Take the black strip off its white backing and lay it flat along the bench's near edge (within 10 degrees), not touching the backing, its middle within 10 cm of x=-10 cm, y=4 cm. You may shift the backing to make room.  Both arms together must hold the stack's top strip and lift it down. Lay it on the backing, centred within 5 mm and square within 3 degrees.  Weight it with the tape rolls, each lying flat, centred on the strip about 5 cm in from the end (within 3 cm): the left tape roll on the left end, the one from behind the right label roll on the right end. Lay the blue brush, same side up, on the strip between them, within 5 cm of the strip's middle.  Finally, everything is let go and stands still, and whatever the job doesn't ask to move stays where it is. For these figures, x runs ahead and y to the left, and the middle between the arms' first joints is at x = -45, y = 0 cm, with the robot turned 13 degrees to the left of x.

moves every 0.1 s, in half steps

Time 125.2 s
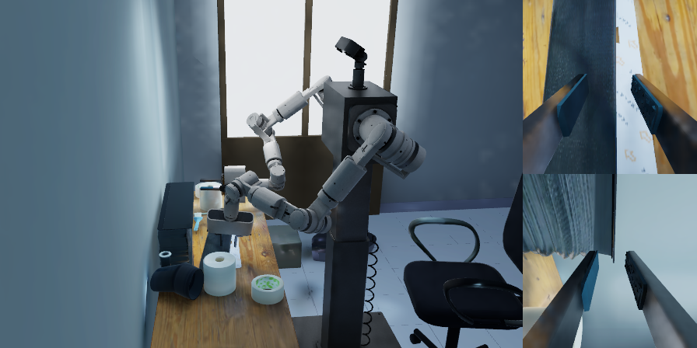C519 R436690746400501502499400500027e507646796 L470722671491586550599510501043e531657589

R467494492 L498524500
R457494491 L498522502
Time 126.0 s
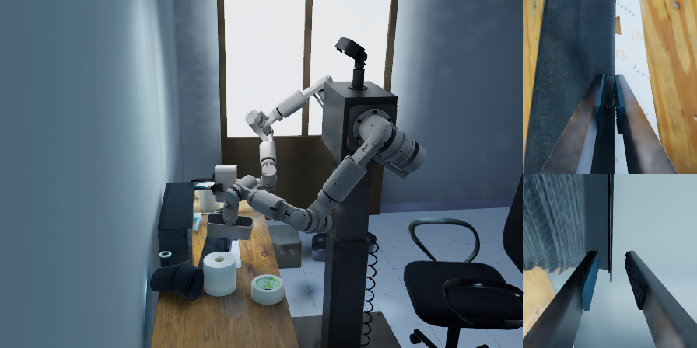C519 R427689745400500502500400499027e505644794 L469726671491586550599510501008e532657590

L504482500500500500493
L508466501
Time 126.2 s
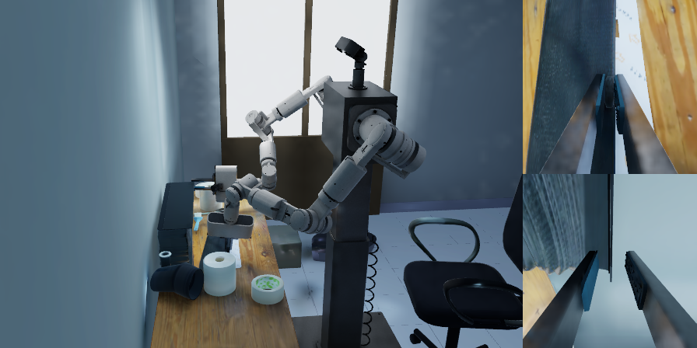C519 R427689745400500502500400499027e505644794 L470725671491586550600510501008e532657590

L508462501
L508462501
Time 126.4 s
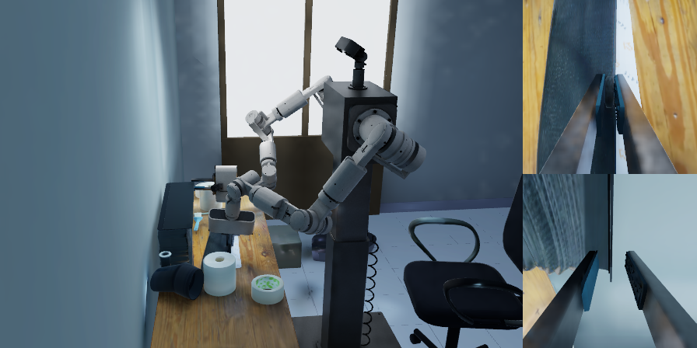C519 R427689745400500502500400499027e505644794 L471720671491586550600509501008e532657588

L506478501
L502496500
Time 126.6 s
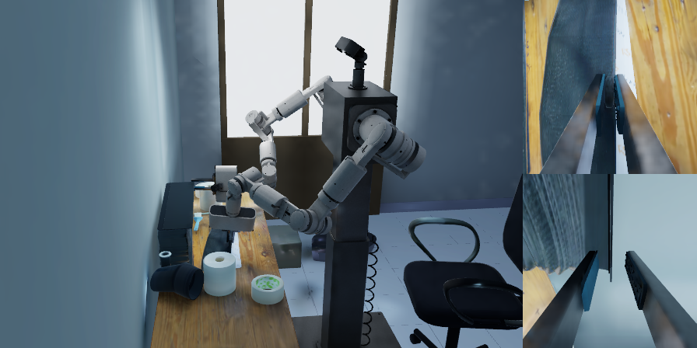C519 R427689745400500502500400499027e505644794 L472718672491586551600510501008e531657588

hold
hold
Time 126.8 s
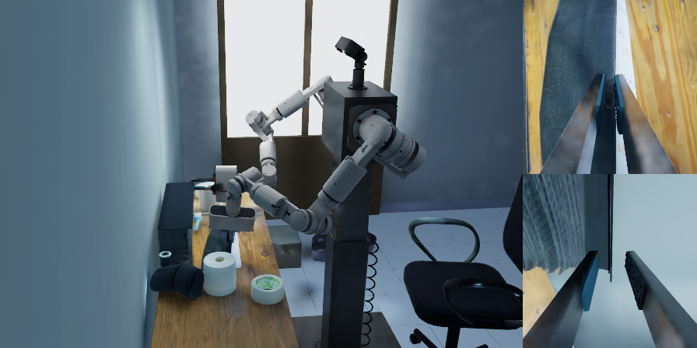C519 R427689745400500502500400499027e505644794 L472718671491586551600510501008e531657588

hold
R500500500500500500473 L516500504
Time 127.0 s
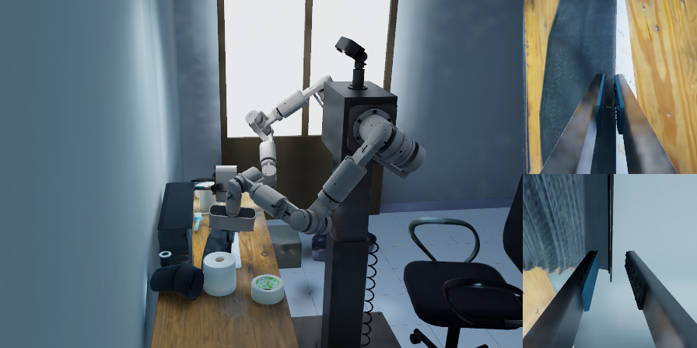C519 R427689745400500502500400499022e505644794 L472717671491586550599510501008e532657588

R500500500500500500473 L530500505500498500493
R498500500500500500484 L557500510500494500493
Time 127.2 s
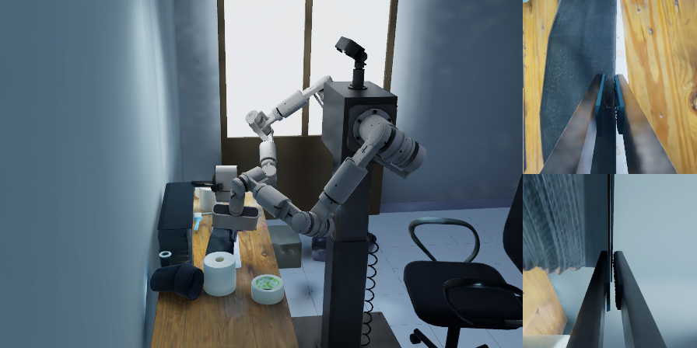C519 R427689745400500502500400500002e505644794 L476717672490586550599510503008e534660587

L585502517500492500493
R510500501 L599504518500494500493e573566512
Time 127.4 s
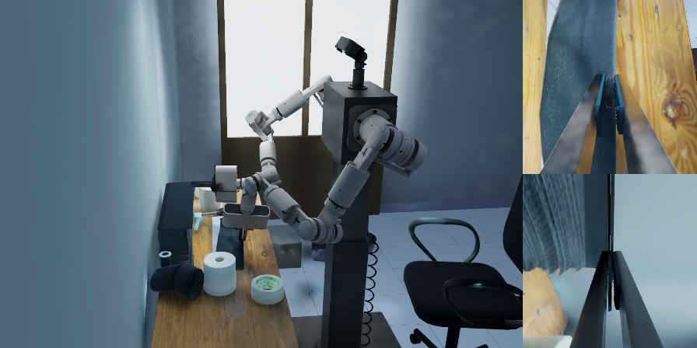C519 R427689745400500502500400500001e505644794 L486717674488586549599510506008e540665586

R518500502 L599502518498494500493e582566525
R520500502 L589510517500492500493
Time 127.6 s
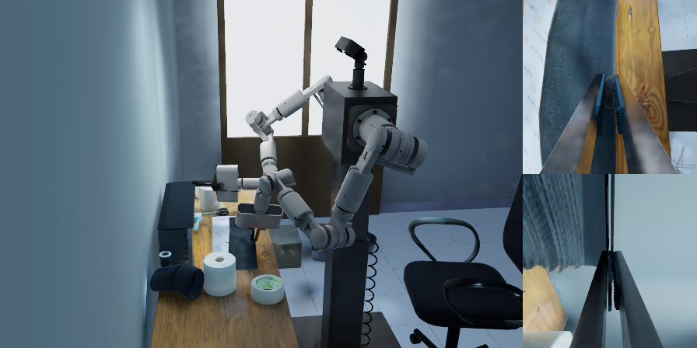C519 R429689745400500502500400500001e505644794 L496718676487586549599510508008e548672589

R520500502 L579520514500494500493
R512500501 L557528510
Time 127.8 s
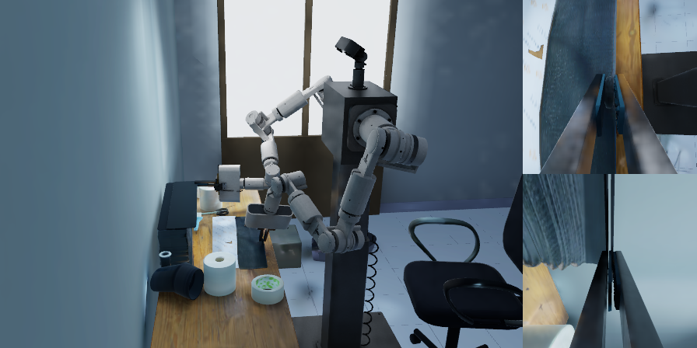C519 R431688745400500502500400500001e505645794 L503720678486586549599511510008e555676590

L540538504e564532523
L526530503e557528530
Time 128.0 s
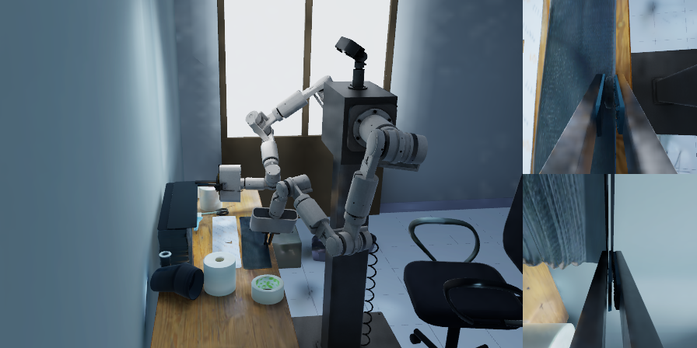C519 R431688745400500502500400500001e505645795 L508724678486586548599511510008e560679591

L516518504
L506510501500500500521
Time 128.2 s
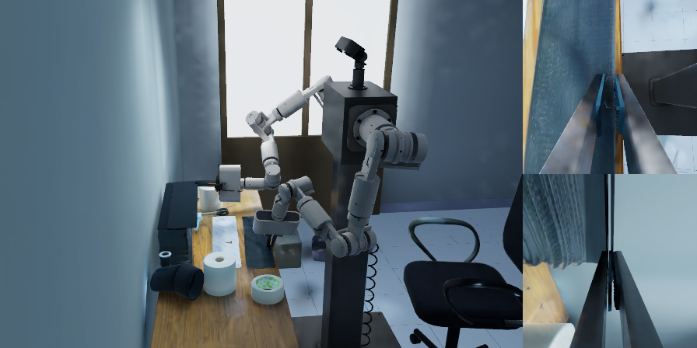C519 R431688745400500502500400500001e505645795 L509726678486586548599510510011e563680593

L502502500500500500521
L500500500500500500514
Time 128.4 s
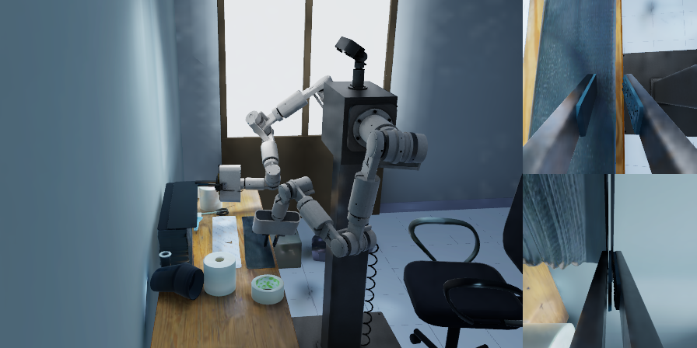C519 R431688745400500502500400500001e505645795 L509726678486586548599510510026e563680593

hold
hold
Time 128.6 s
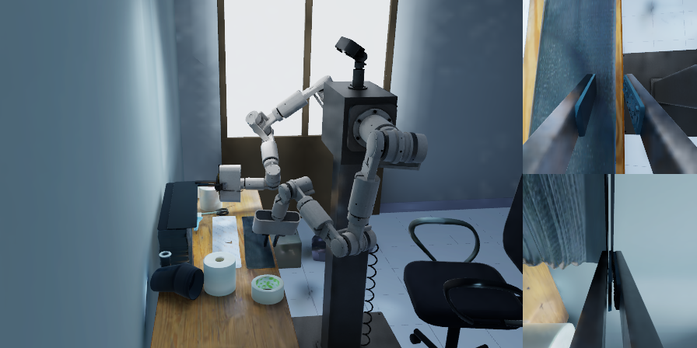C519 R431688745400500502500400500001e505645795 L509726678486586548599510510026e563680593

hold
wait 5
R500500500500502500522 L496490500
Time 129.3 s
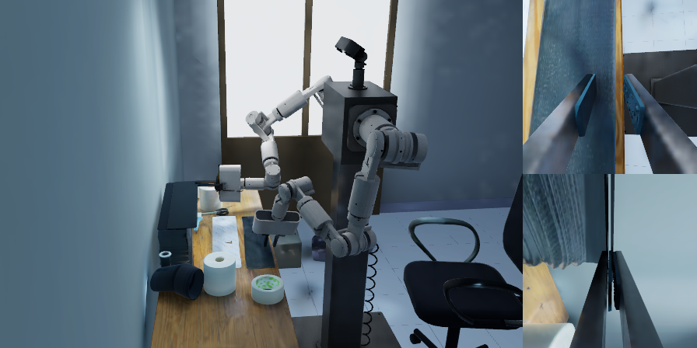C519 R431688745400500502500400500001e505645795 L509726678486586548599510510026e563680593

R500500500500502500522 L494480499
R497502494500502500513 L477464492497498512500
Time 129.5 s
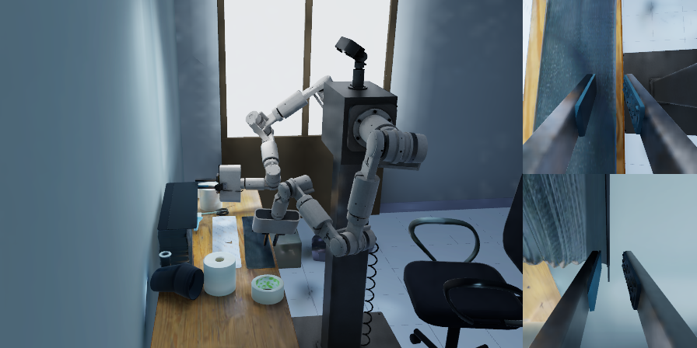C519 R431689745400500502500400500022e506645794 L508723678485587548599512510027e563680593

R493500487500506500500 L458450483493496523500e508502519
R494500483500508500500 L438450473490492539500e528510517
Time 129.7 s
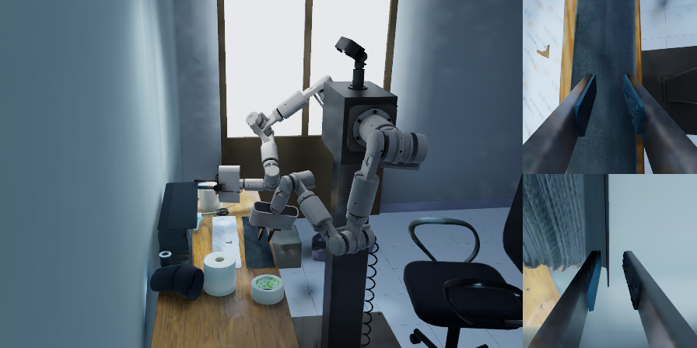C519 R430688743400500505500400500022e506646792 L501717675473585545596524512027e563680595

R494502483500506500500 L425452468488488553500
R497500490500504500478 L423454464486490559500
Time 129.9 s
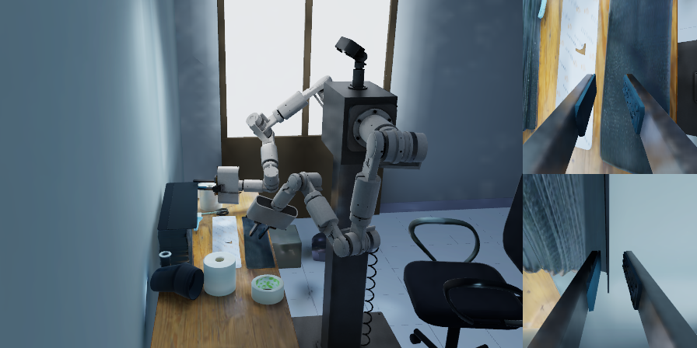C519 R430688742400500506500400500017e506646789 L493712672454580539589544514027e567682594

R500500496500502500478 L422456460484490561500e556518500
R500500500500500500489 L418454459484488561500e568520507
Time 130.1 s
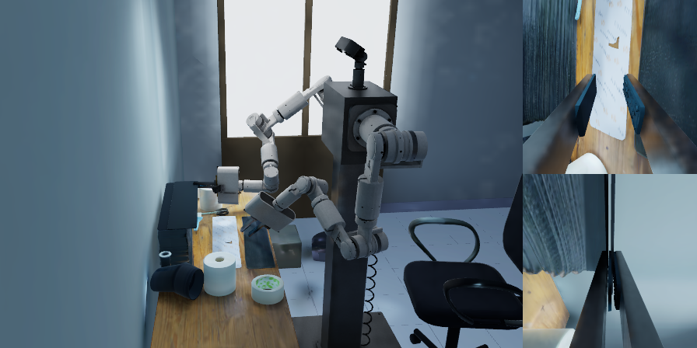C519 R430689741400500507500400500001e506646789 L484706668435569532575565513027e573683594

L422454462484488561500
L422452462484488561500
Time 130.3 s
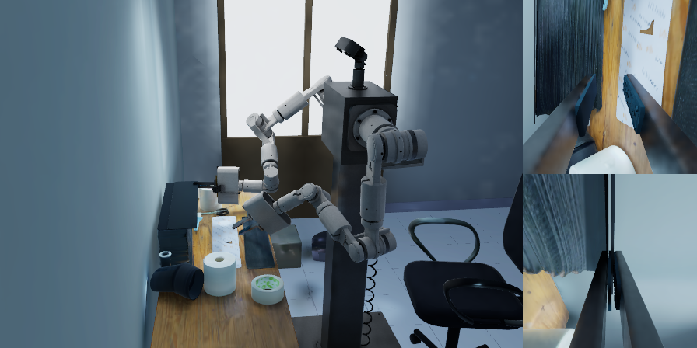C519 R430689741400500507500400500001e506646789 L476701663420554525558581512027e578685593

L424454462484490559500e548508501
L421452464484490561500e545506513
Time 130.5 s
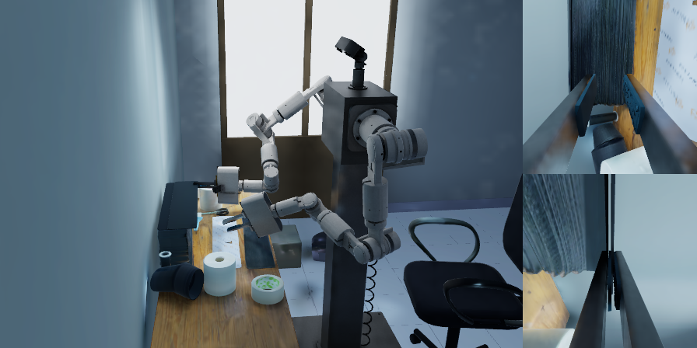C519 R430689741400500507500400500001e506646789 L467696659408535519537592509027e582685593

L427458468484490557500
L430466477485492549500
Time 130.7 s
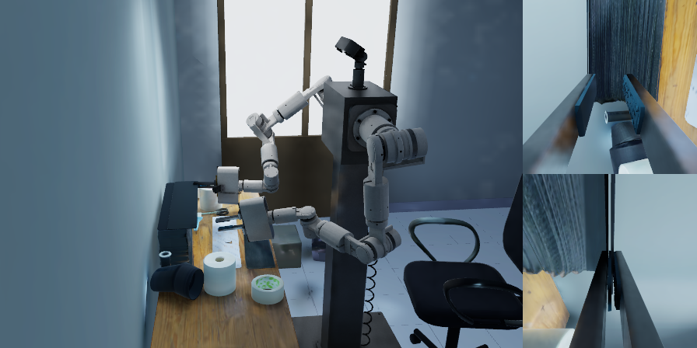C519 R430689741400500507500400500001e506646789 L460693656403518514519598506027e582685593

L435474485488494539500
L453480491489496527500e461492504
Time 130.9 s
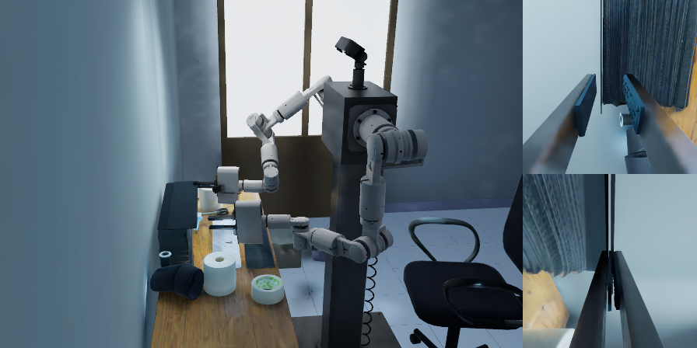C519 R430689741400500507500400500001e506646789 L453690654401505511505600502027e577684593

L468490495492498515500e475494507
L486494499497500506500
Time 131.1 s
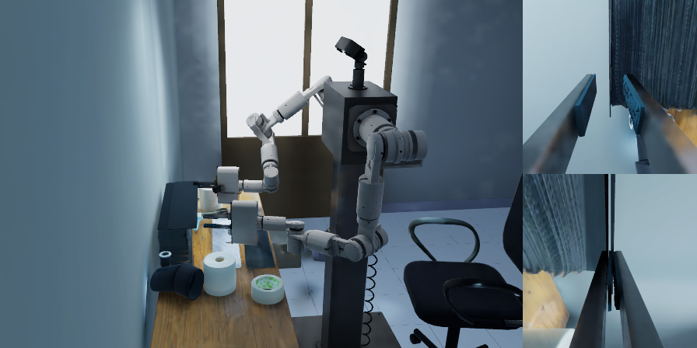C519 R430689741400500507500400500001e506646789 L450688654401500511500600500027e575684594

L496498500
hold
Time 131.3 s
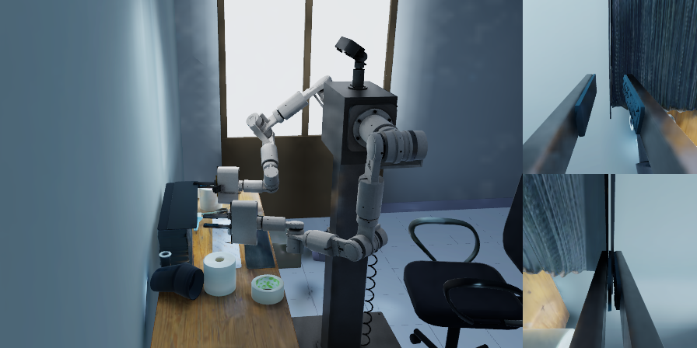C519 R430689741400500507500400500001e506646789 L450688654401500511500600500027e574684594

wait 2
L492500499
L482500498
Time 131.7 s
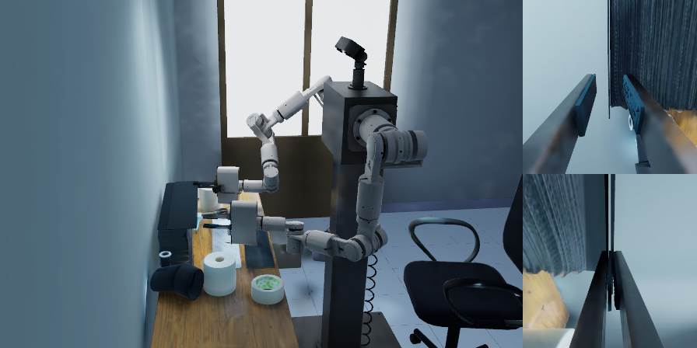C519 R430689741400500507500400500001e506646789 L449689654401501511501600500027e574684594

L468500497
L460500494
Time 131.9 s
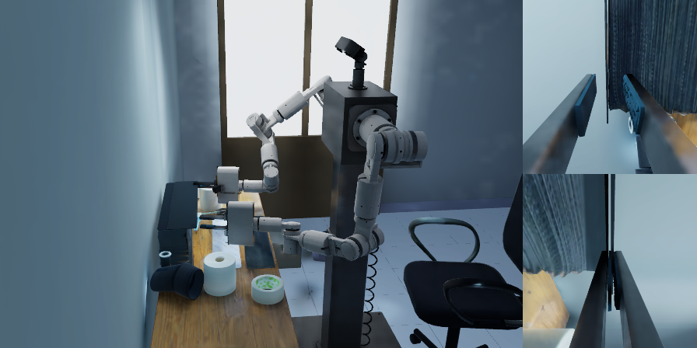C519 R430689741400500507500400500001e506646789 L446689653401501511501600500027e571683594

L468498495
L476498497
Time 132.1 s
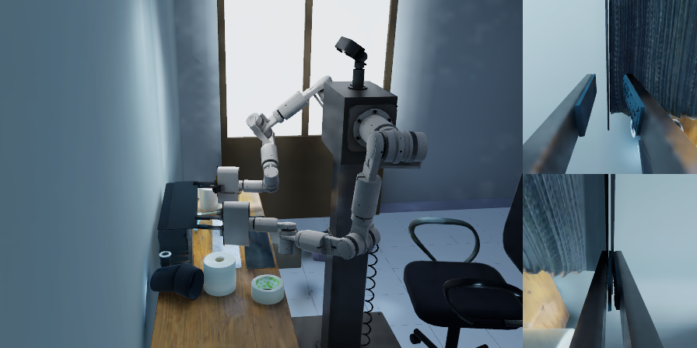C519 R430689741400500507500400500001e506646789 L442689653401501511501600500027e568682594

L488500499500498500473
L496500500500498500473
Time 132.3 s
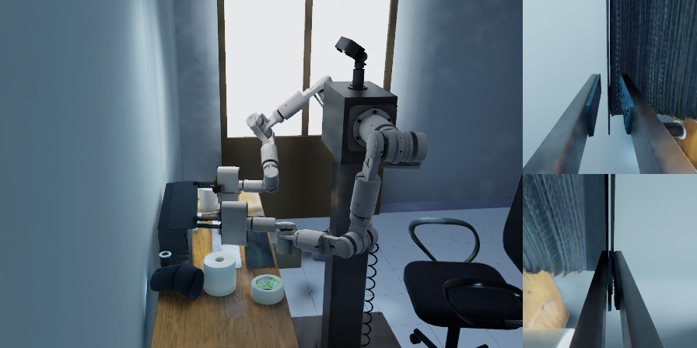C519 R430689741400500507500400500001e506646789 L441689652401501510501600500010e567682595

L500500500500500500484
hold
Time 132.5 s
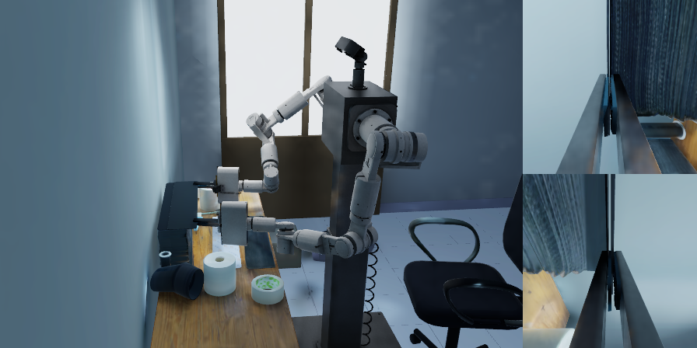C519 R430689741400500507500400500001e506646789 L441689653401501510501600500001e567682595

hold
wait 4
R506496501 L506496501
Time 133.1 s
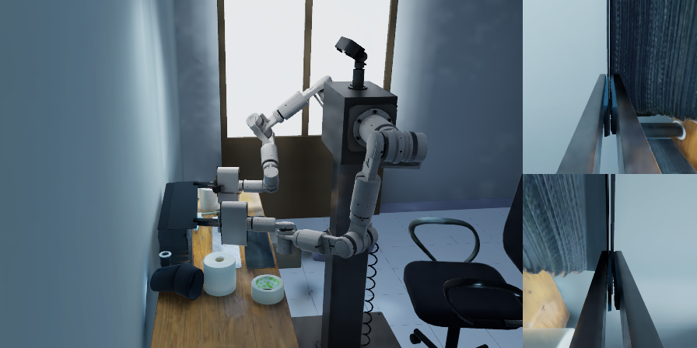C519 R430689741400500507500400500001e506646789 L441689653401501510501600500001e567682595

R512492501 L512492501
R538490502 L534488502
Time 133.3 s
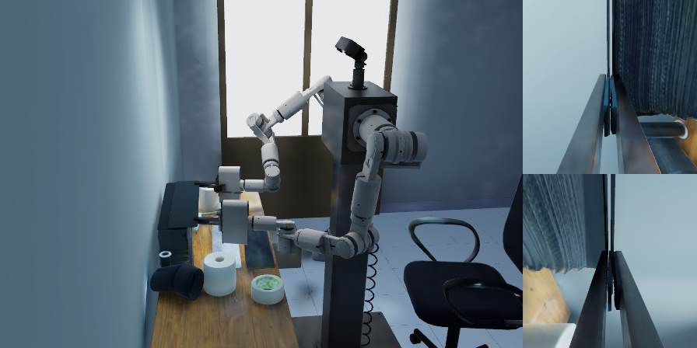C519 R433688742400500507500400500001e506647789 L443687653401500510500600500001e569682595

R560492502 L556490502
R576500504500502498500 L574502502
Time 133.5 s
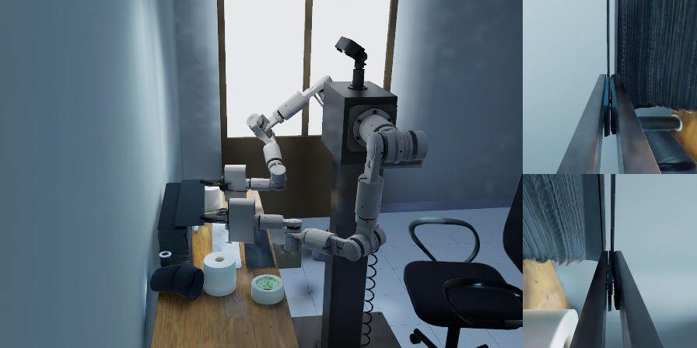C519 R437687742400500507500400500001e507647789 L448686653401500510500600500001e573683594

R590508503 L586510503500502496500
R586530503502502482500 L582532501502502482500
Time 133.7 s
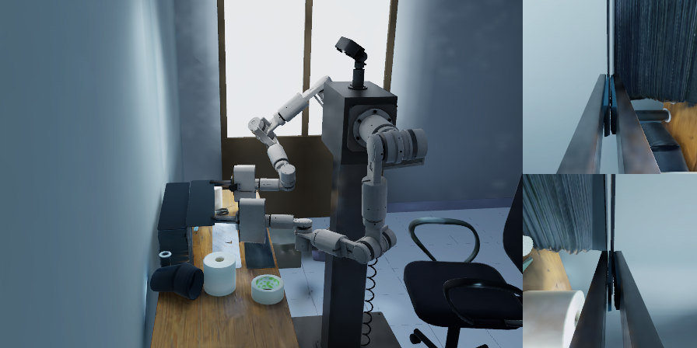C519 R449689743400503508497400500001e509650789 L459688654401503511503600500001e583685593

R579550498503502468500 L572550500503502468500
R568570499504502458500 L565576497505502456500
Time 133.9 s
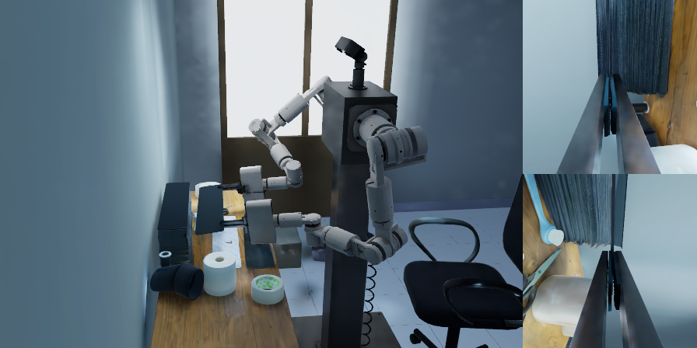C519 R457695742402517509483401499001e510651789 L466694653402517512517599501001e591686594

R563584497503502448500 L559588496505502448500
R548580499505502454500 L544582499507502452500
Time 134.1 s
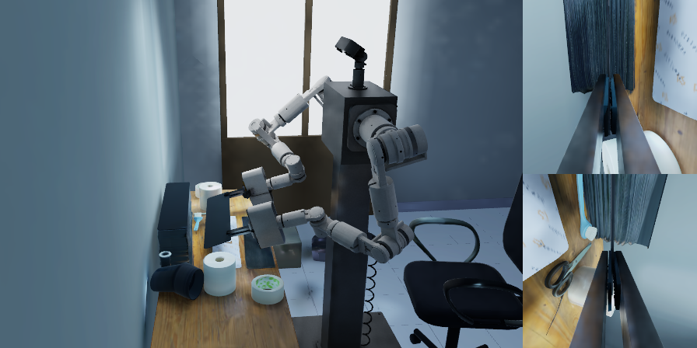C519 R464704742407535510465406497001e510652790 L472703653407534513535594502001e596686596

R534574500504502462500 L532574501506502460500
R518554500501502476500 L516550502503500476500
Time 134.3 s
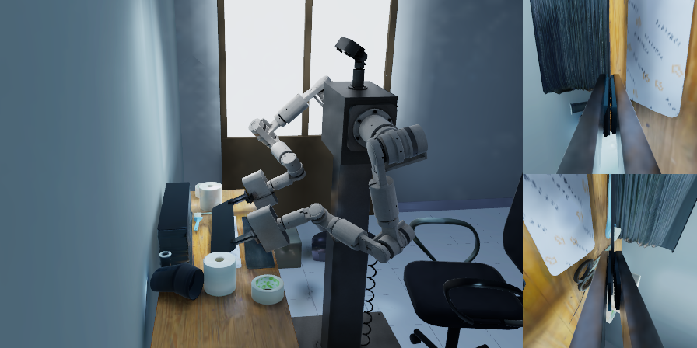C519 R467711741412546511453412496001e511653791 L475711652412546514547588504001e596686597

R508532501499500488500 L504530500501500488500
R502514500 L502514500
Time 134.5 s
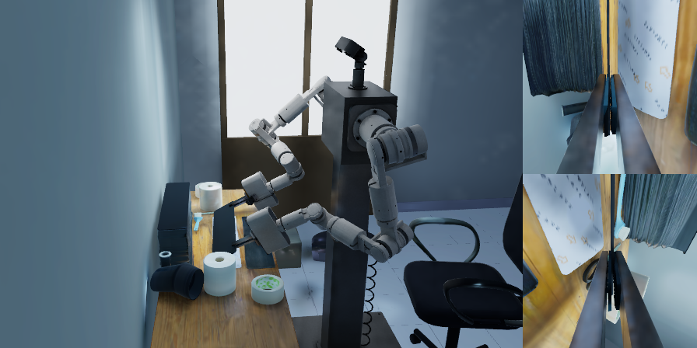C519 R468714742414549511450413496001e511653791 L476713653414549514550587504001e596686597

L502504500e509500507
Le509500507
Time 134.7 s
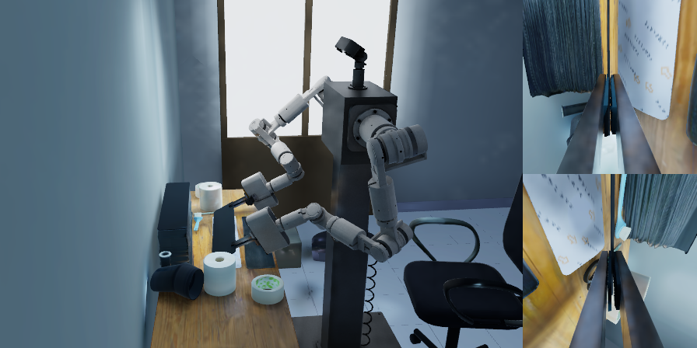C519 R468714742414549511450413497001e511653792 L475713653414549515550587504001e596686598

hold
hold
